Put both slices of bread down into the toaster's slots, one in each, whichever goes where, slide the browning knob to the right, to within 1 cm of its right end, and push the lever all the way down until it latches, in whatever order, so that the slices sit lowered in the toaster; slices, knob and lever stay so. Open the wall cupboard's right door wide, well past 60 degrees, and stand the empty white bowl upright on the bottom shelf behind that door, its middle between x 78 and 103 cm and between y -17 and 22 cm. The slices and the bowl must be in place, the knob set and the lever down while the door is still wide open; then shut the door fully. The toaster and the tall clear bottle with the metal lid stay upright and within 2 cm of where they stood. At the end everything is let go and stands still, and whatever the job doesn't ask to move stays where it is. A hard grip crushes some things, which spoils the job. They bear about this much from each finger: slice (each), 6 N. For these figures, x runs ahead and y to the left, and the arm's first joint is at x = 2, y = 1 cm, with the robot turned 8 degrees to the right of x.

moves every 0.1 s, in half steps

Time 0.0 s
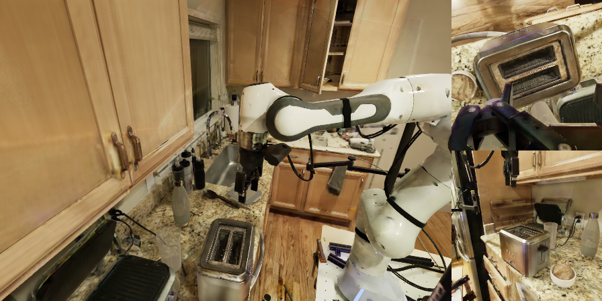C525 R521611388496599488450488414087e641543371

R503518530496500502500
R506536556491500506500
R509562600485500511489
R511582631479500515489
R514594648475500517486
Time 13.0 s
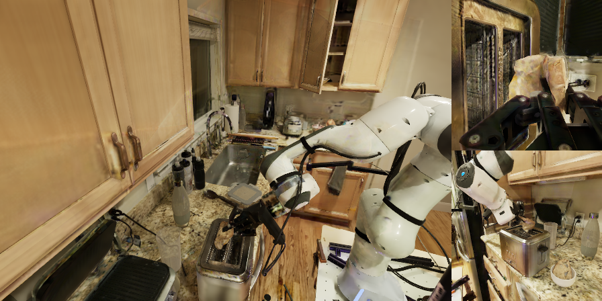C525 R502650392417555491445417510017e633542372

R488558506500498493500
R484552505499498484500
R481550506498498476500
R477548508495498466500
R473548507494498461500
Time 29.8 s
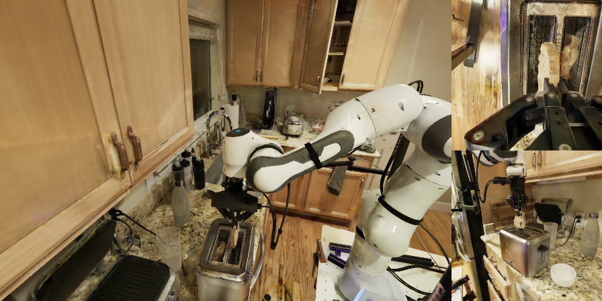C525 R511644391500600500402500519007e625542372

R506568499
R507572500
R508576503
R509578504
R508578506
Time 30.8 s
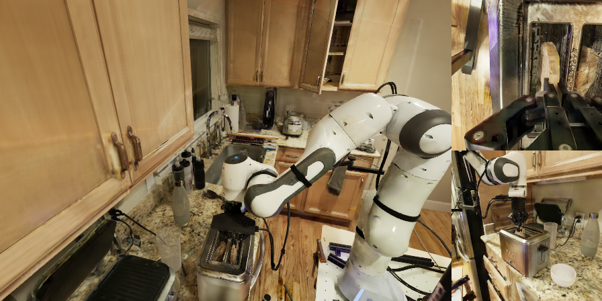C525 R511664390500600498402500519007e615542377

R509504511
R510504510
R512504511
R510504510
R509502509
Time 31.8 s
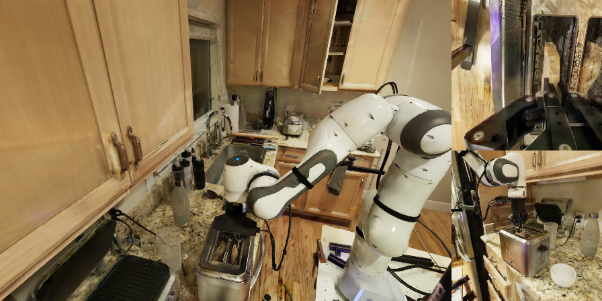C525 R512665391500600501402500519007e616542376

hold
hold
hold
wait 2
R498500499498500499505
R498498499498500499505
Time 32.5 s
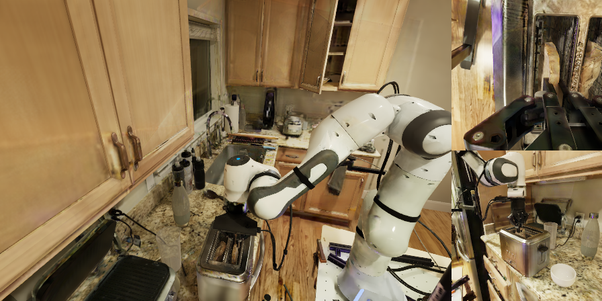C525 R512664391500600501402500519010e617542376

R498490499498500499507
R498480499
R498456499497496500500
R498434499496490502500
R501426516490472507500
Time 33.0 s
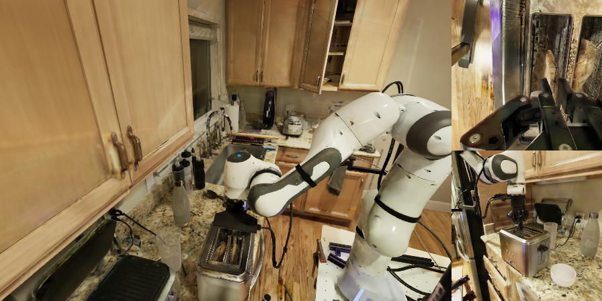C525 R512660392498600502401498517016e619542375

R504426532485452514500
R506448556480438520495
R510472571478430521495
R512492575478426524494
R509504576478424524500
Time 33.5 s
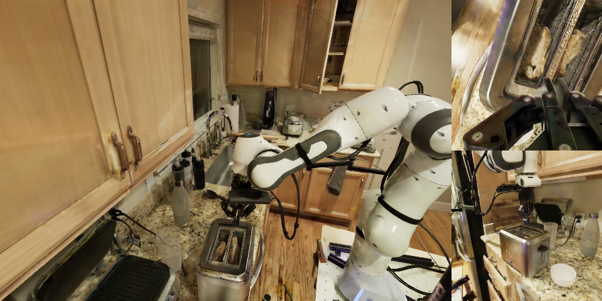C525 R513652405488599489403486482009e625542376

R503508574478422526500
R497510572477422528500
R494512572478422526495
R488510575477420525495
R483512571477420525494
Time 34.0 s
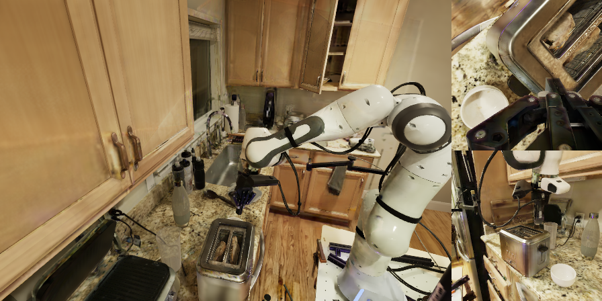C525 R516653421480594472424467443003e622542383

R477516570476420527500
R475540558476422527500
R475562551476422527500
R474590528478426524500
R474610508481432523500
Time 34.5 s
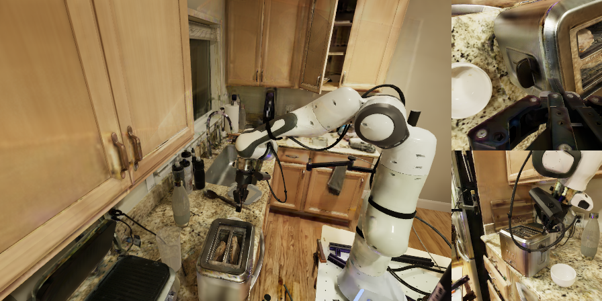C525 R516661429484587453462450422000e608545393

R474602496483446520499
R476584492484458515499
R478548496487472511499
R478518499491482509499
R479500502493490507499
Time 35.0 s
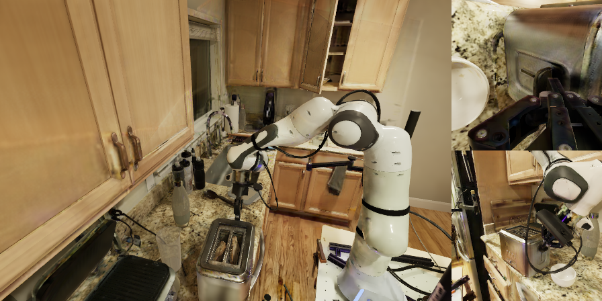C525 R515674428490583446481445419000e596550400

R482492501495494506499
R484492501494494505499
R487496501495494504499
R490498500495496504499
R492504501
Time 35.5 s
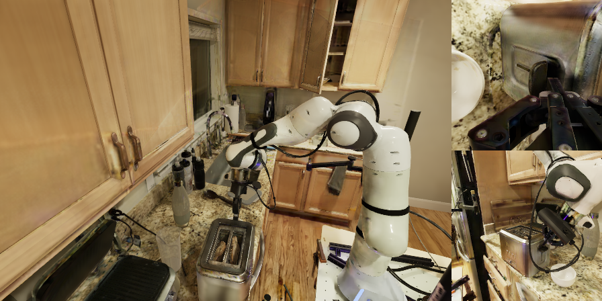C525 R514673428489582444484443419000e596550400

R496506502
R499504502
hold
hold
hold
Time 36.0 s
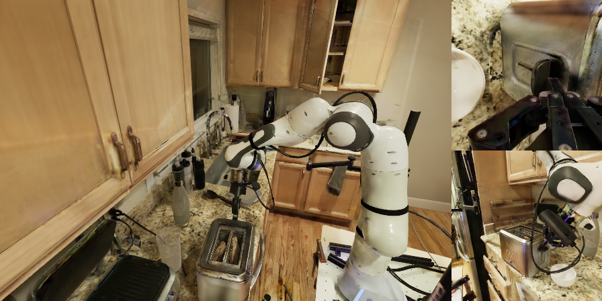C525 R513674428489582443485442420000e594551401

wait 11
R501512498
R501526498
R501548498
R500570500
R498588503
R495598506
R494600505
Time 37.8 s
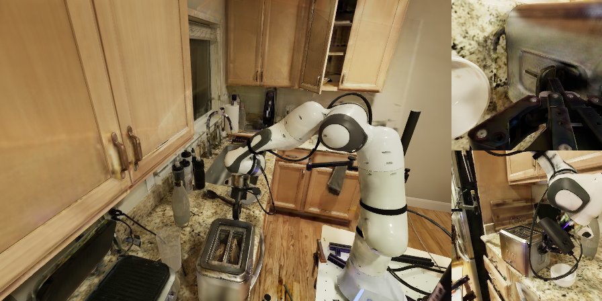C525 R514681427489581442484441421000e591553403

R494600505
R494590505
R494580505
R494580505
R494584505
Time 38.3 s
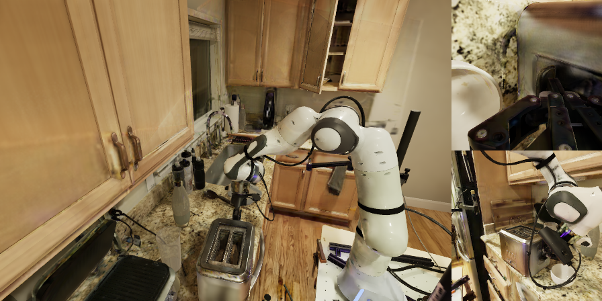C525 R514689427488580442484440421000e587556405

R494582505
R494576505
R494566505
R500500500500500500499
hold
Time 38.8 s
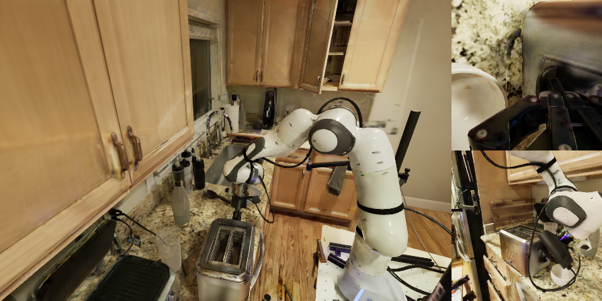C525 R514691428488580442484440421000e586557406

hold
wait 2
R502472501
R502440504
R525428513518502513499
R550426524536506526499
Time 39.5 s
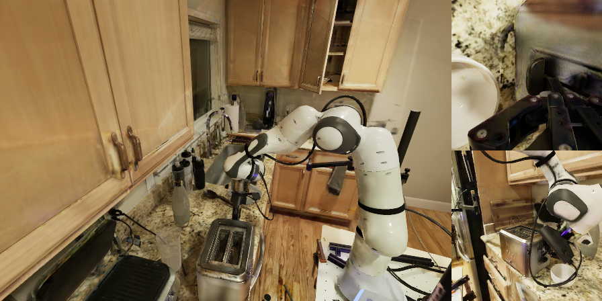C525 R513685429485581444485442420000e591554403

R583444526555508537499
R609460520563508546499
R626480493563512546499
R637496471559514541499
R638524425550516526499
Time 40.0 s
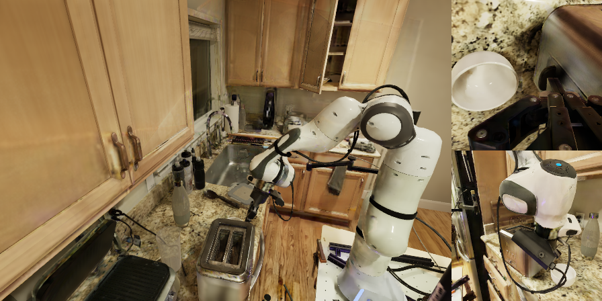C525 R528680432458587475489468406000e613543390

R636546391539518514499
R608558365524516508499
R580564356511512505499
R542564357498506506499
R512564361491504506499
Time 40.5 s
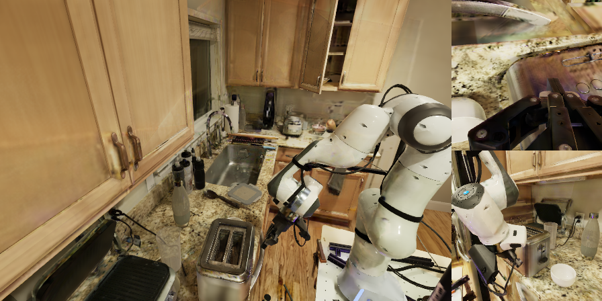C525 R541688409448584486481473406000e623542382

R490568364486500505499
R478572363482498504499
R467576385486498502499
R457574407488498499499
R457566439496496495499
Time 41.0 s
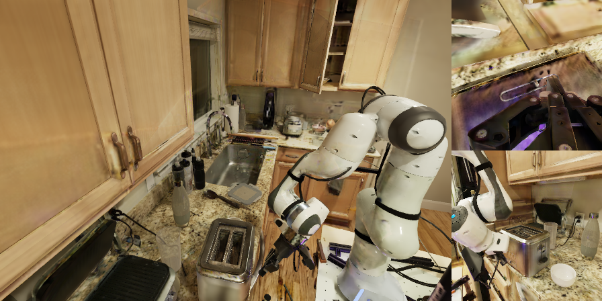C525 R536696383440577477482460410000e612543381

R463558463500496493499
R479548482503496492499
R491538491503496492499
R502530497503496492499
R507524497505498494499
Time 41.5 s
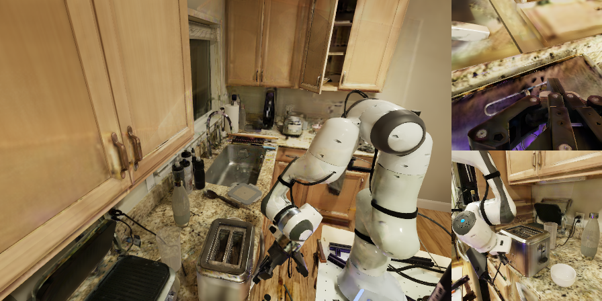C525 R531700380441577476482459411000e603545383

R508522499505498494499
R510522497505496494499
R510520497503496492499
R507516500502498494499
R505510504
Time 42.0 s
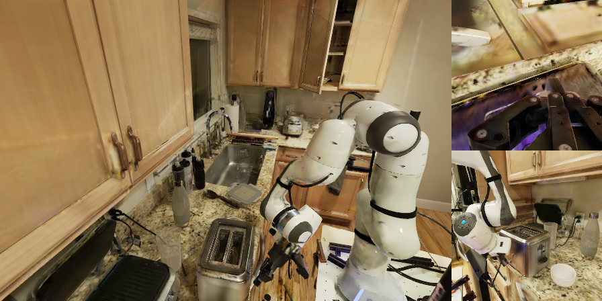C525 R532702379442578476483460410000e600546383

R504504505
R502500504
R500496503
R500496503
R500496503
